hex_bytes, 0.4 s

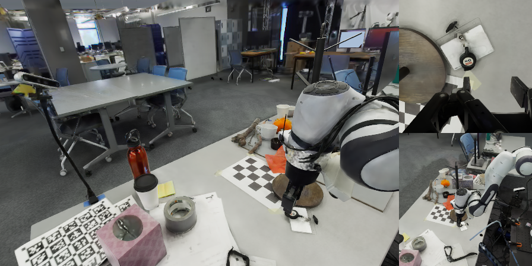R 231 439 413, 2 99 16, -65 13 -74, 55. Camera 541, -3 44 90, 100 7 0

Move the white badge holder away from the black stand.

84070FA4F8007F97DF5CD
